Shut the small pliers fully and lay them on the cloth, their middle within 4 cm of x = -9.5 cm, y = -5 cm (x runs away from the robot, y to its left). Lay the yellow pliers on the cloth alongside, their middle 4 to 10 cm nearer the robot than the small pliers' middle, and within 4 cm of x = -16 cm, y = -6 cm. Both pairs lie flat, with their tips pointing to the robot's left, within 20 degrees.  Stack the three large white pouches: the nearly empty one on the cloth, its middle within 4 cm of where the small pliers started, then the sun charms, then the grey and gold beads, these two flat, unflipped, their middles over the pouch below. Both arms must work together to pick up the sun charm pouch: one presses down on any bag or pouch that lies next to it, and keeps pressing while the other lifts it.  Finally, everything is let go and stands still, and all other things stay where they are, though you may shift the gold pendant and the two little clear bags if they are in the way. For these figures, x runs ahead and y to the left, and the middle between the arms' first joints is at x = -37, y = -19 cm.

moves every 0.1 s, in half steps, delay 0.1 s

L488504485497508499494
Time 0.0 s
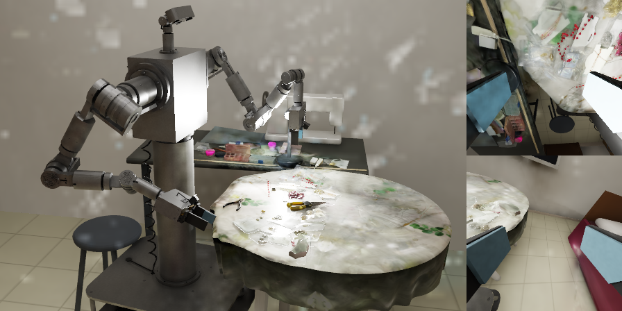C520 R485682594588537470478474406082e359659629 L571681782501600501469502405082e532657798

R501504502 L475510473497516499494
R501504502 L458518454496528499500
L443524436493540498500
L432528425491546499500
L428530418491548499500
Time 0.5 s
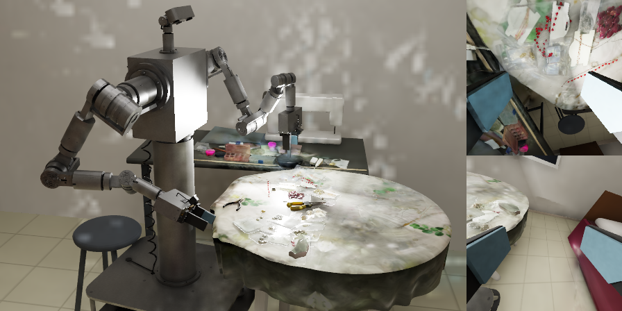C520 R485682594588537470478474406082e359659629 L559685767503600495443497418078e526662794

L428530418490548497500e464528494
L426530418490550497500e468524501
L426530420490550497500
L426530420490550497500
L424528419491548499500
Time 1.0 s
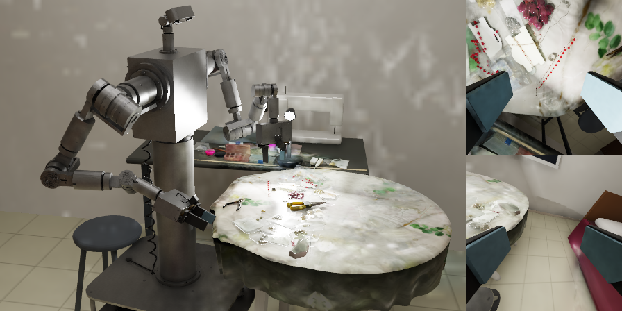C520 R485682594588537470478474406082e359659629 L540693743502599483412494454078e517668791

L424528419491548499500e485508493
L426530418490550497500e488506491
L427530422492550496500
L426528420492548496500
L426528420490548497500
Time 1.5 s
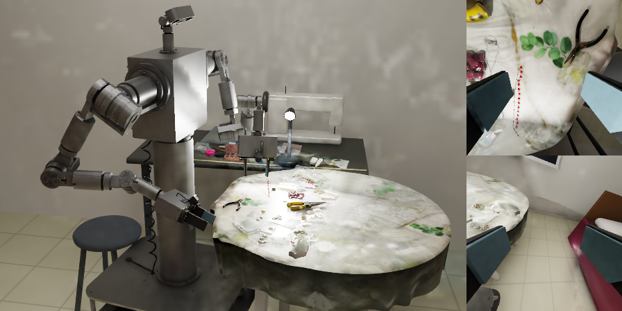C520 R485682594588537470478474406082e359659629 L521700720495596474400495499078e512670785

L426528420490548497500
L428528420492548496500e467500455
L436526429493544498500e462500454
L439522437492538501500
L457516458496526499500
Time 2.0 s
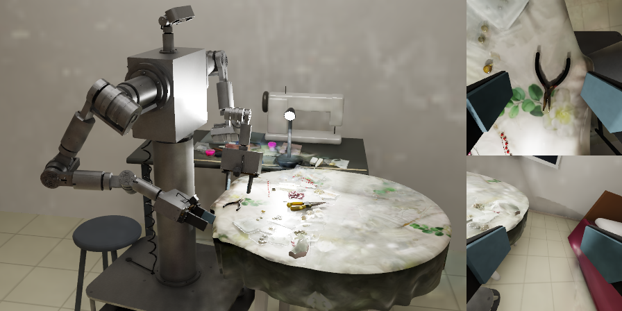C520 R485682594588537470478474406082e359659629 L503707699485594470409499541078e506669776

L474510475497516499500
L488506490499508498500e479504489
L496502499e481506494
L494502502
L497502503
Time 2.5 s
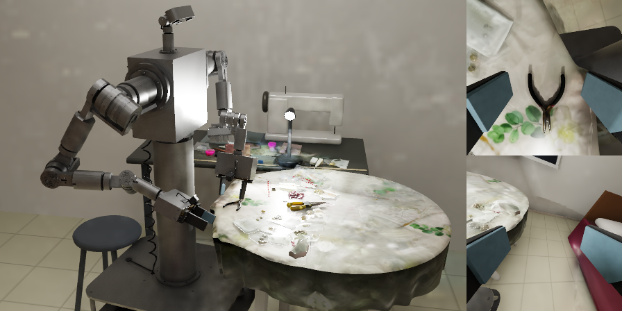C520 R485682594588537470478474406082e359659629 L500708695485594470412501548078e504669773

L496502501
L496502501
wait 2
L501522504499498503500
L502546506
L503548508
L502542506502498499500e469514509
L501522504e470510500
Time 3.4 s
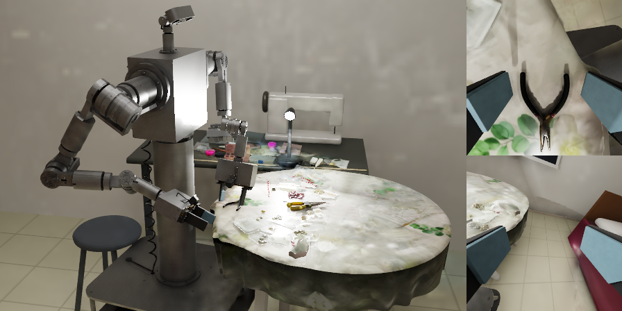C520 R485682594588537470478474406082e359659629 L501717696485594469412501547078e502671776

L496504499
hold
hold
L500502500
L500504500
L501504502
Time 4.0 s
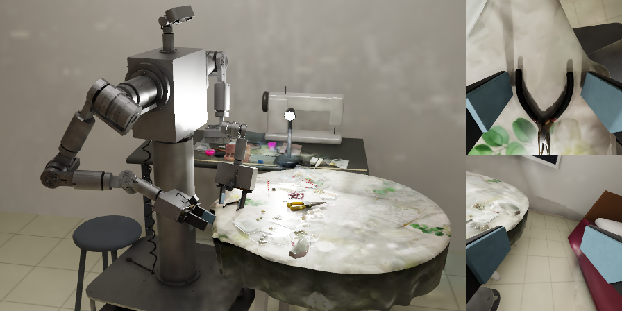C520 R485682594588537470478474406082e359659629 L500718696484594470411500546078e498672776

L500504500e482504498
L500506500e480504497
L497504499
L500504500
L500500500
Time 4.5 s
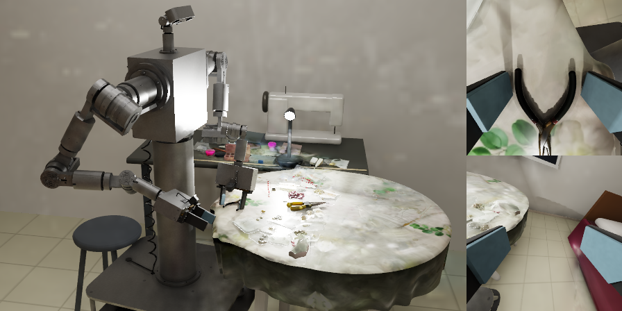C520 R485682594588537470478474406082e359659629 L500719696484594470412500547078e497672776

hold
hold
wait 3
L500500500500500500460
L500500500500500500460
L500500500500500500463
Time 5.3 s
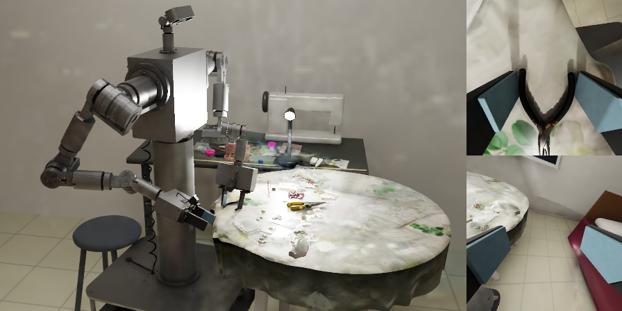C520 R485682594588537470478474406082e359659629 L500719696484594470411500547048e496672776

L500500500500500500478
L500500500500500500479
L500500500500500500479
L500492500
L500484500
L499472498
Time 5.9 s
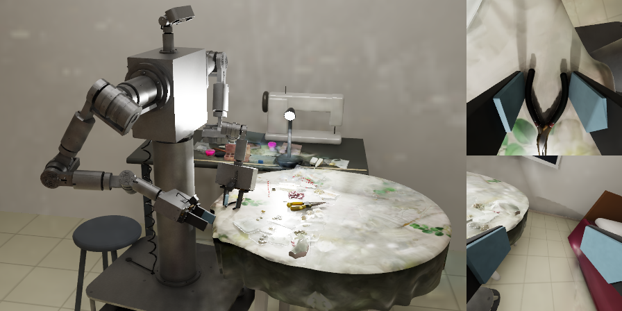C520 R485682594588537470478474406082e359659629 L500718697484594470411500547048e497672775

L499462498
L501478497
L501494497
hold
hold
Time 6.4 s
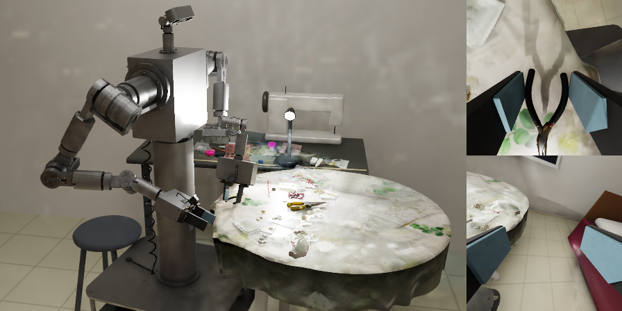C520 R485682594588537470478474406082e359659629 L500713696484594470411500546048e498672776

L515496518500498500490
L528494537500494500490
L548498563500488500490
L565500585500486500490
L564512583499486498490
L557524575499488498490
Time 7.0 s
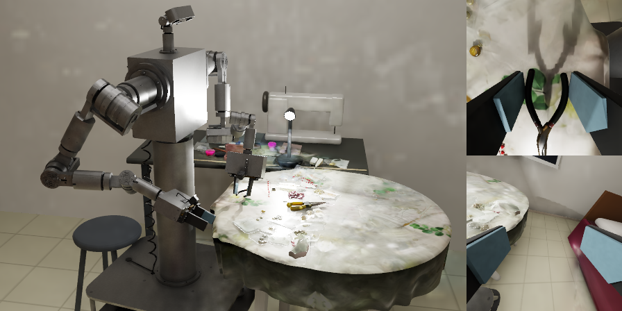C520 R485682594588537470478474406082e359659629 L514713713488594468407501537048e500674786

L531532544500494500490
L512534515
L502520506500500500514
L501504504502500499514
L500500500500500500506
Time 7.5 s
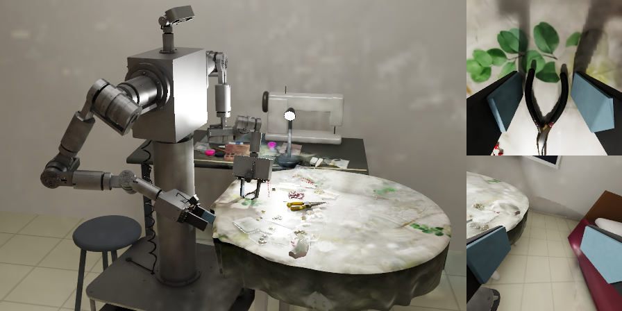C520 R485682594588537470478474406082e359659629 L518719719489594467406500534061e501676795

hold
hold
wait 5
L500478500
L502458499
L531458485504514494500
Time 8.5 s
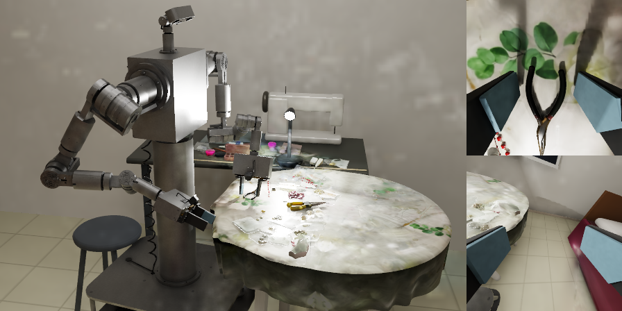C520 R485682594588537470478474406082e359659629 L518715720489594468406501534061e505674792

L559464474507530489500
L587476464507540483500
L605488460510548480500
L609490461511550479500
L608490459511550479500
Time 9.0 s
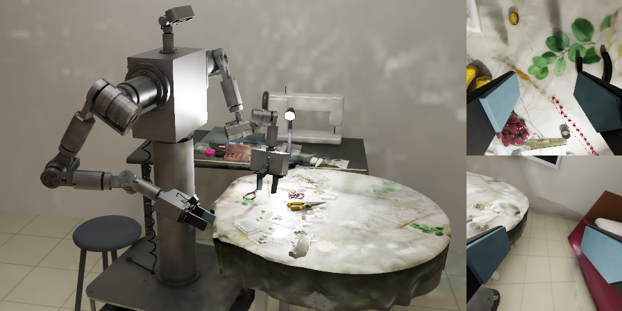C520 R485682594588537470478474406082e359659629 L541710711493598480428509569061e523659780

L607490459511550479500
L607488459511548479500
L597488463510544481500
L586490467508540482500
L560492478506526487500
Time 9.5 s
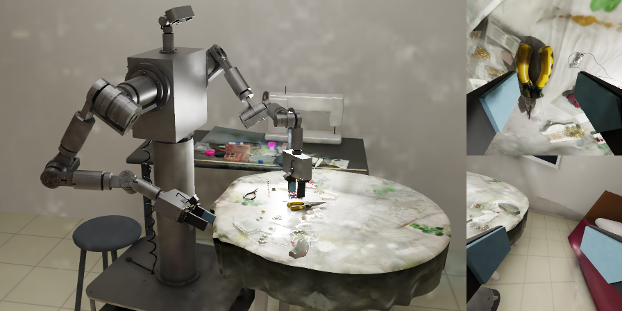C520 R485682594588537470478474406082e359659629 L567708700504599491469510595061e535638765

L537492485506516494500
L518498491503508497500
L503496497e497500497
hold
hold
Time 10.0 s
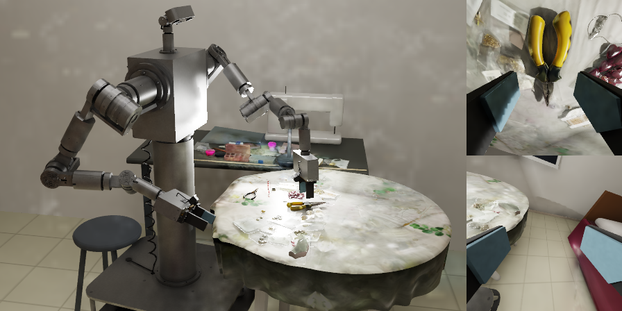C520 R485682594588537470478474406082e359659629 L572707698507599493476509597061e535630758

hold
hold
L500514500
L499528498
L498538501
L498546501500502500500
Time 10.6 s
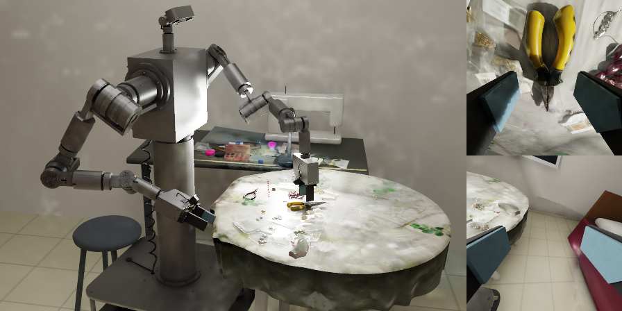C520 R485682594588537470478474406082e359659629 L572713698507599492476509597061e534630756

L498536501
L498524501
L500512500500500500465
L500502500500500500465
L500500500500500500480e497508503
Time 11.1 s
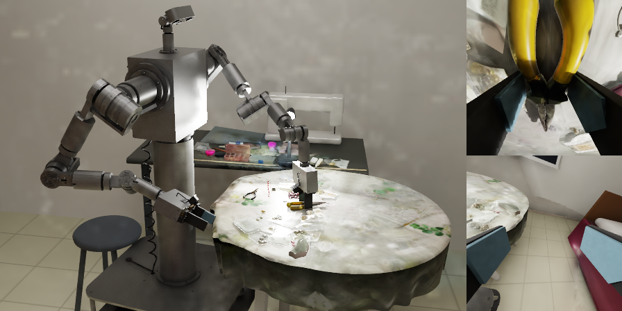C520 R485682594588537470478474406082e359659629 L572719698507599492477509597047e532630754

L500500500500500500480
L499500498500500500480
L500482500
L500464500
L502464499
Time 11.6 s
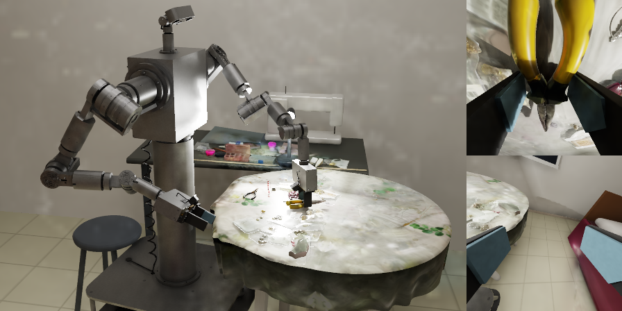C520 R485682594588537470478474406082e359659629 L571715698507599492477509597047e533630755

L502468499
L502484499
Le496508501
Le494510500
L495500498
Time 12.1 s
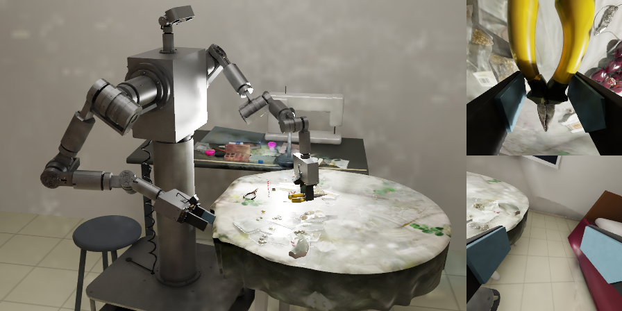C520 R485682594588537470478474406082e359659629 L572711698508599492477509597046e534631757

hold
hold
hold
hold
R507504512506506506500 L482500509500492500490
R513508525510510511500 L464498519501484502490
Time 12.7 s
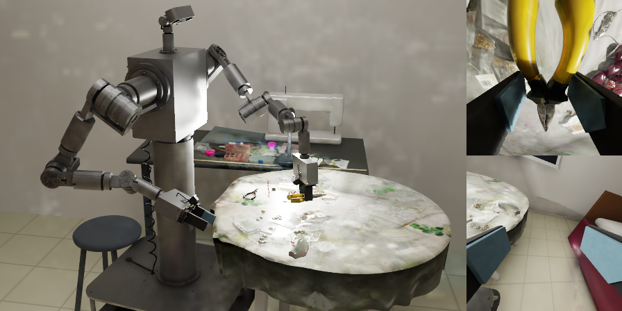C520 R485684594586541468477475406082e364661630 L570710698507599492474510596046e533635760

R526506548519518518500 L436500534501474504490
R531512563527526527500e620570514 L414498544503466501490
R541508579531526527500e662570535 L399500551503462503490
R544508580532528531500 L391500552501458504490
R550506584534532528500 L391502552501456504490
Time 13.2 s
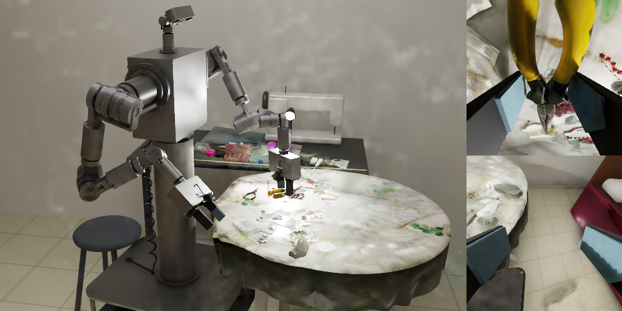C520 R491689610562570463458490410082e394673637 L547709710507600497443507582046e525653770

R548508585534532530500e681492571 L389506553502456506490
R547510587536530529500e671484513 L390508555502458506490e411566517
R548510579532530529500 L389510553501458504490e399562515
R544518575530530530500 L389512551501456504490
R545526577528530526500e611468455 L389514553504458505490
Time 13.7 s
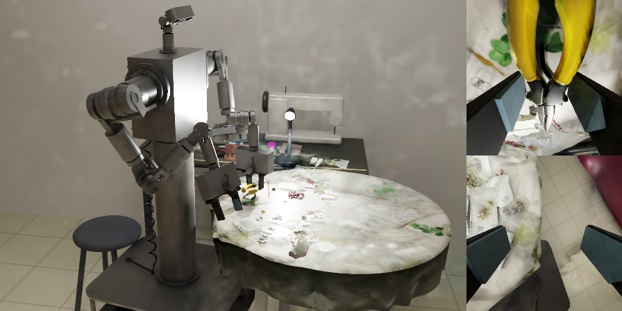C520 R502695634526594478433501426082e437671646 L518711726505600502413503550046e505670777

R542536576525530523500 L417518536502470506490
R542542574523530523500 L445524524501480504490
R537546574522528520500e561468474 L471530515503490501490
R535544562517524513500 L489534504e469510515
R521532541512516510500 L497518503500498500515e472506506
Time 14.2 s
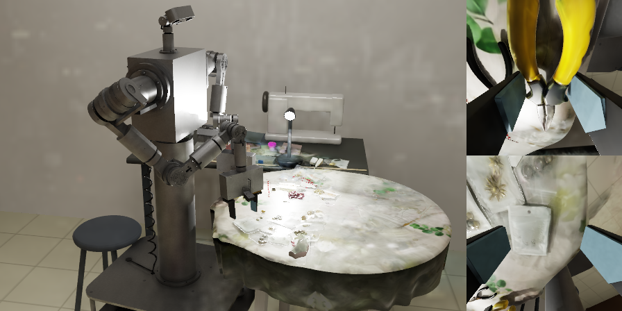C520 R513707655503600497415501448082e456663639 L505718732502600504406501535046e491676781

R511520526507510508500e523484487 L497504503500498500515
R507508512503506503500 L500500500500500500507
hold
hold
hold
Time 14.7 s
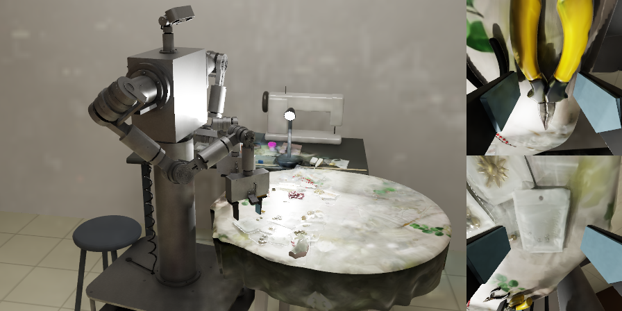C520 R515710660500600501413500451082e460661637 L505718732502600504406501534060e489676781

R504522501 L501480502
R507544502497502499500 L501460502
R502546499 L511450517
R498540501e502502471 L522444537
R498520501e509496465 L520460533
R501504491 L517478524
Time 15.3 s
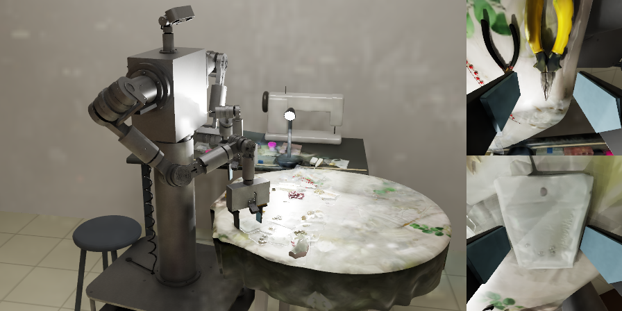C520 R515719660500600500412500452082e459661635 L508706738502600504406500534060e490675779

L509490514
Le492500496
Le490500497
hold
hold
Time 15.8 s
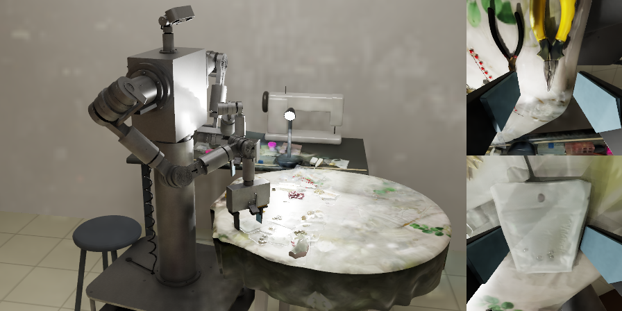C520 R515719659500600500412500452082e460661633 L509705740502600504406501534060e491675779

R499502503
R499504503503500501500
R498504501
R500504500e512492474
R500500500
R500500500500500500500
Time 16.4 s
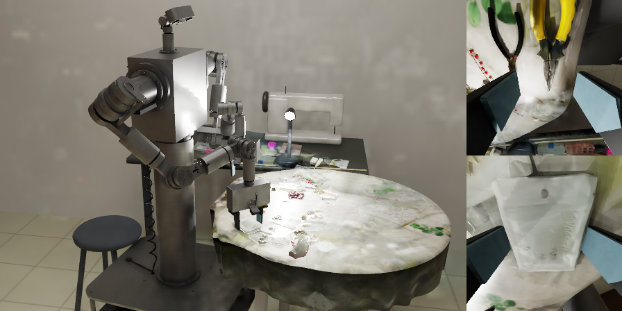C520 R516719660500600501412501452082e461660631 L509705740502600504406501534060e491675779

R500502506
R498498501
R497496499
hold
R500500500500500500480
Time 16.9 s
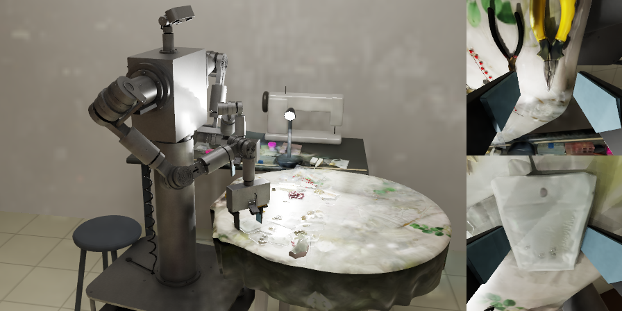C520 R515719660500600501412501453082e461660630 L509705740502600504406501534060e491675779

R500500500500500500480
R500500500500500500492
R500500500500500500493
R500500500500500500493
R500494500
R500486500
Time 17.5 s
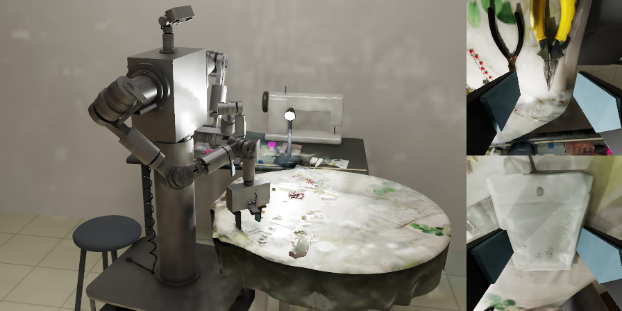C520 R515719660499600501412500453070e462660630 L509705740502600504406501534060e491675779

R500474500
R501464502
R503478501e514488484
R503496501e509492484
R501500496
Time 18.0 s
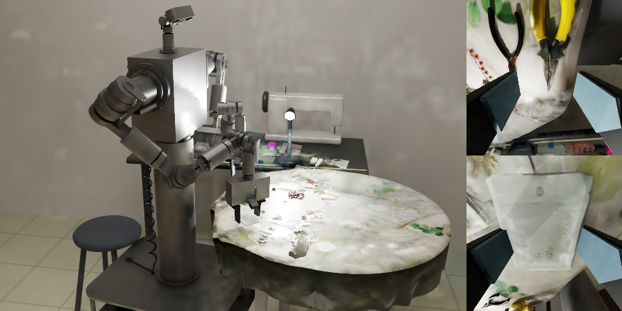C520 R515714660499600502412500453070e463658629 L509705740502600504406501534060e491675779

hold
hold
hold
R498498511500486500490
R494498524500472500490
R490496542500452500490
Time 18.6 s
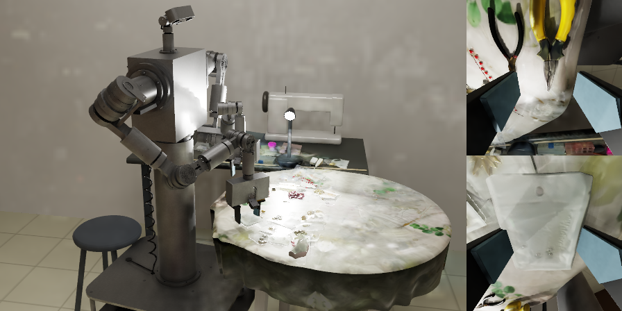C520 R514714662499600501417500444070e464657629 L509705740502600504406501534060e491675779

R486494556500434500490e521478505
R483494564499424498490e526474508
R481496566499418498490
R480500569499418498490
R482502573499416498490
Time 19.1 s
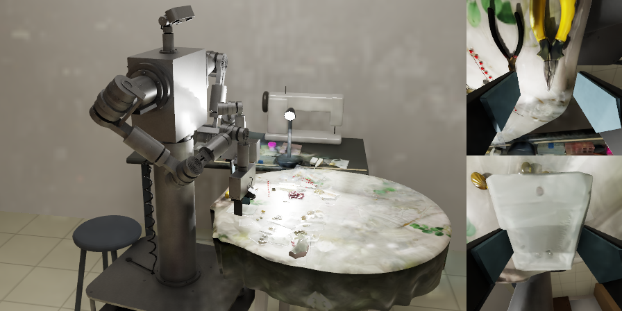C520 R509713681499600501478501402070e470651633 L509705740502600504406501534060e491675779

R481508571497416499490
R483510570497418499495e529458534
R485512559500434500495e546434515
R493512541499448498495
R500518517497470497505
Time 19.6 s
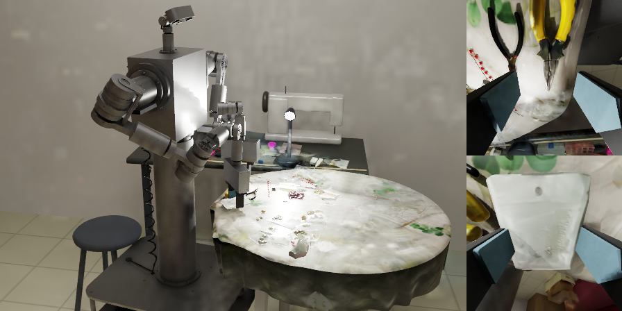C520 R503716700498600503546503411068e476641640 L509705740502600504406501534060e491675779

R509524495492490496500
R501516502498498501514
R500504500497500503514
R500500500496500501506
hold
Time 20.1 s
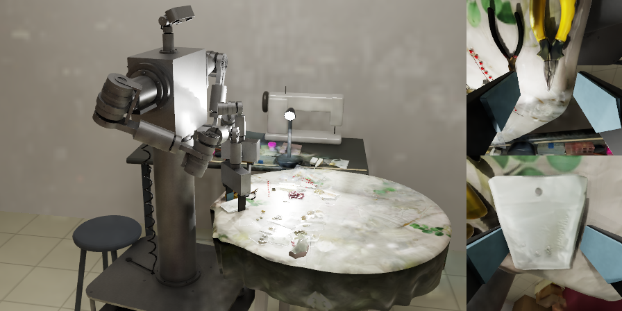C520 R504719699500600501550501413081e481634641 L509705740502600504406501534060e491675779

hold
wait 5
R500478500500500500500 L512500485494500502460
R501456497 L523500470489498504460
R518458472500520500500 L541498449481498505460
R534468447500540500500e496520459 L554496432473498508474
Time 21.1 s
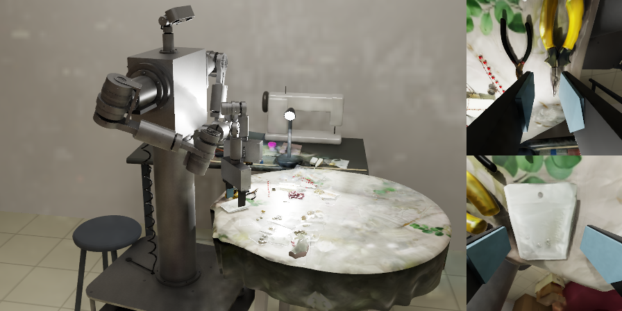C520 R506712697500600502544501410081e481633637 L514705733499600495406501534012e495674779

R547482425500556500500e489534451 L566496423470496511489
R548496417501566502500 L572496417468496512500e571480508
R554498408500568500500 L571496415468496512500e578478516
R554498408500568500500 L573496418469498509500
R555496406501568502500e492512465 L565500415467498510500
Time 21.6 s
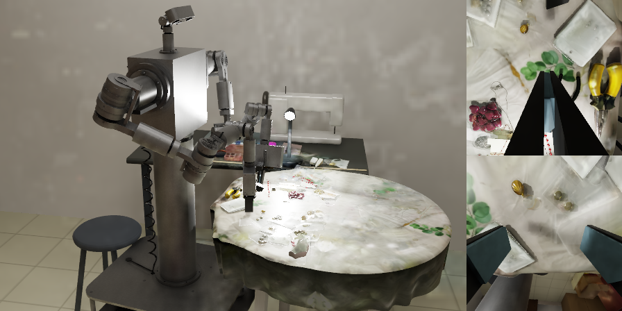C520 R520709674500600501484501401081e481636625 L532704709488593464405501532000e508669779

R556496407501568502500e492512471 L557504409466496512500e548478508
R547500419501560502500 L545508407465496510500e546478511
R544496427498554501500 L542514410465496510500
R532496448498538501500 L532516412466496512500
R520498467500524500500 L526514412467496510500
